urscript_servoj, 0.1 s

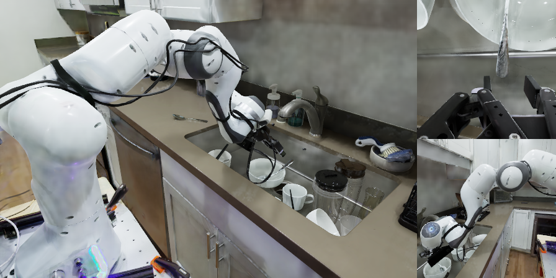R joints 14 65 -3 -76 -74 151 93, 790 105 -55, 55 -39 -74, 32 92 -24, 44. Camera -27 -498 526, 52 71 -47, 80 -60 -2
servoj([0.2436, 1.1264, -0.0602, -1.3182, -1.2879, 2.6376, 1.6211])
rq_move(128)

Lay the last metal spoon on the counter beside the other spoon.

servoj([0.2341, 1.1297, -0.0492, -1.3179, -1.2825, 2.6494, 1.6092])
rq_move(127)
